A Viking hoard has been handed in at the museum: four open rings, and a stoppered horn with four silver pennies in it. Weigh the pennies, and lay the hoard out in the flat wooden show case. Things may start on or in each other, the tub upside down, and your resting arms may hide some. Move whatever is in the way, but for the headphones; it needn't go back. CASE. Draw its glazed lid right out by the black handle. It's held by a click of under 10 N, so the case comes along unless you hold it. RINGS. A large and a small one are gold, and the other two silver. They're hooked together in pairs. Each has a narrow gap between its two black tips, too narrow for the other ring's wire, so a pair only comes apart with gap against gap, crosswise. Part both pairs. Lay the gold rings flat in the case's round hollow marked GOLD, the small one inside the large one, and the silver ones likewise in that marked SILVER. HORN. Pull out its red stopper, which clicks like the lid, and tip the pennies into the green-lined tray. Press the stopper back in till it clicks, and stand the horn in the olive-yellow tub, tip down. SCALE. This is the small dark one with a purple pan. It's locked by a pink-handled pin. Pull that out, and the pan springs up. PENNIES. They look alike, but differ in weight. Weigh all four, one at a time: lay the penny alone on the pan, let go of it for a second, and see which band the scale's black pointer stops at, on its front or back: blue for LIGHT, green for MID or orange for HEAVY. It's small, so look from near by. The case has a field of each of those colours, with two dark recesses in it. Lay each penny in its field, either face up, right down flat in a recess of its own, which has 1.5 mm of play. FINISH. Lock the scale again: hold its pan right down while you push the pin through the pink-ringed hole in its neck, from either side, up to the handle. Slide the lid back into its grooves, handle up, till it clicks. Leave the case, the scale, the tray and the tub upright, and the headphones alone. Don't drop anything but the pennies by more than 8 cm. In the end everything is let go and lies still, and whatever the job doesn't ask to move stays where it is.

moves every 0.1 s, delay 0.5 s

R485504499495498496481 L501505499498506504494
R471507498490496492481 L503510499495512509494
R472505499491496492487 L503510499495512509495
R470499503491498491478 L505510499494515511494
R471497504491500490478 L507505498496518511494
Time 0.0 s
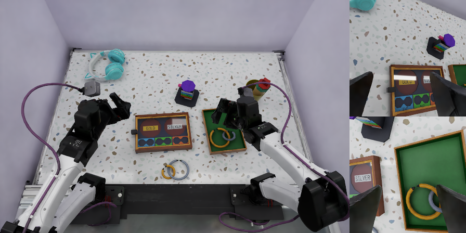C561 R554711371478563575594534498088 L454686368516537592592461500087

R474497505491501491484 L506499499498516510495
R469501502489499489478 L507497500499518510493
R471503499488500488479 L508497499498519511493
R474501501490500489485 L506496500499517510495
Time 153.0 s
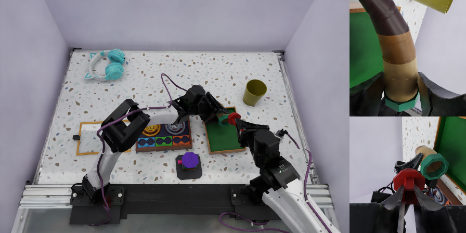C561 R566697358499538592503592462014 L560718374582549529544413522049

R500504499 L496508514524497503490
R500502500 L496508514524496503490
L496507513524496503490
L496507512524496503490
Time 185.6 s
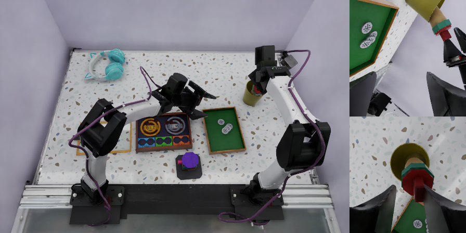C561 R595695401545570555559523422043 L543704378580553528534421551077

R500503499
R500502500
hold
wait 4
R497491496500499500518 L495500490505503501460
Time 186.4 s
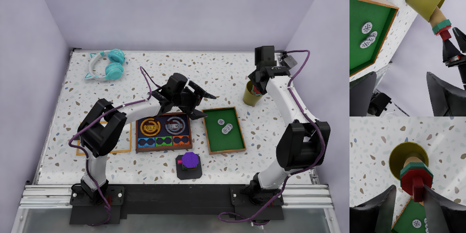C561 R595696401545571554559522422043 L543704378580553528534421551077

R495483491500499500518 L489500479509506502460
R491473485500500500512 L485499475513509503464
R488461481 L485486477518510501490
R486449478504500501500 L490473483524513499494
R488444474505501500500 L492472484527515499500
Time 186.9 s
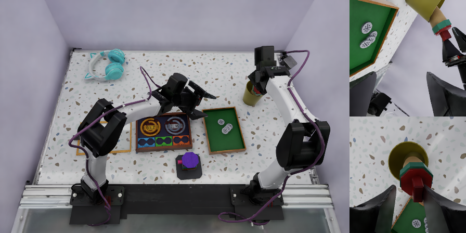C561 R595696401545572553559521422045 L543704378580553528534421551071

R494455478505502500500 L496477488523513499500
R499470484503503499500 L494482487523514500500
R503484489502503498500 L492484484525515501500
R504489495502503498500 L488485480527517502500
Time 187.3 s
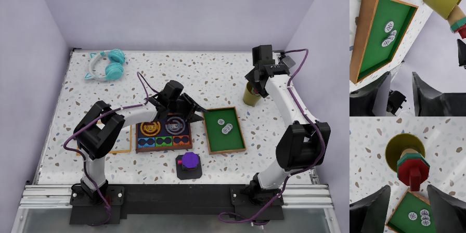C561 R592694397544574551560518422060 L538711372578557525542421545031

R504488498503503498500 L487482478529518502500
R503487499504503498500 L487480477530519501500
R503487500504503498500 L486482476531519502500
R503487501504502498500 L485485475531520502500
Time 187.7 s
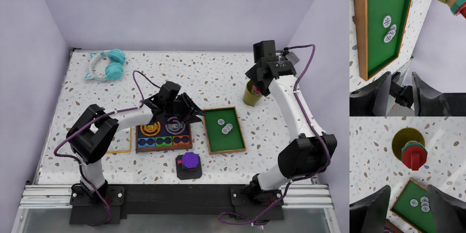C561 R588684392542574553561521423060 L535709368581553526548416525031

R503489501504501499500 L485486475530520502500
R502492500 L485487476530520502500
R501495499 L486488477530519502500
R500498500 L486490477530519502500
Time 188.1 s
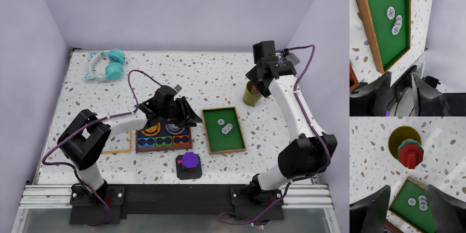C561 R589684391543574552560519422060 L530709361582552524553415500031

L486491477530519502500
R500502501 L486492478529519502500
R500502501 L486493479529519502500
R500502501 L485495477529519503500
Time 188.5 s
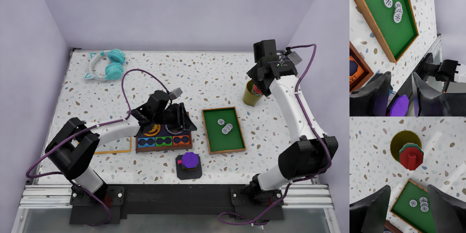C561 R589681391545572553559521422060 L525708355584550522554420474031

R500502501 L482498473528519503500
R499502501 L480501471527519504500
R499501501 L478504470527519505500
R499502501 L479507471526519505500
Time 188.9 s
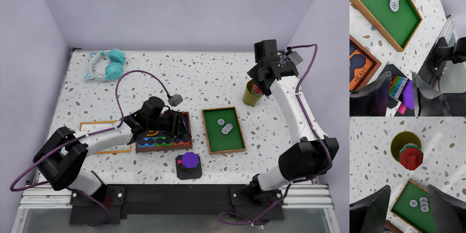C561 R590680391545571554559521422060 L520708347585548519550431447031

L479510472526518506500
L480513473526518506500
R499502500 L481513475525517506500
R500502500 L485510484519512505500
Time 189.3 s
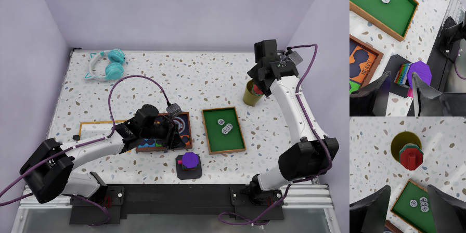C561 R590680391545571554559521422060 L515708339587546516540451422031

R500502500 L487509488518511505500
R500502500 L488509491517509505500
R499502500 L488511489517509505500
R499502500 L490508493513506505500
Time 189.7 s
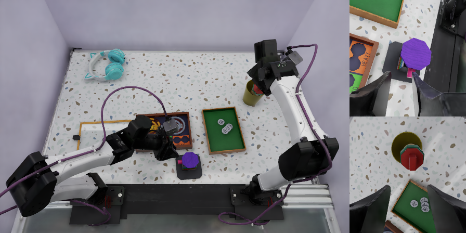C561 R589680391545571554559522422060 L509711330588546511525473407031

R499502500 L496508498509503504500
R499502500 L500508501506501503500
R500502500 L502509501504500503500
L504509501504500502500
